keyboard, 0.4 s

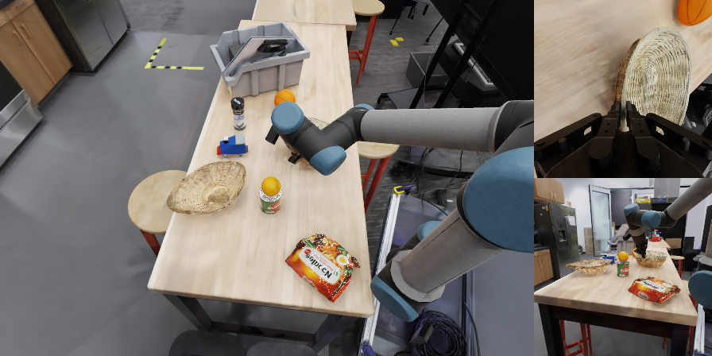R 121 701 638, 26 87 42, 46 -50 73, 7. Camera 788, 0 80 60, 100 0 0

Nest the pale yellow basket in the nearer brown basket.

> f4 w1 x7
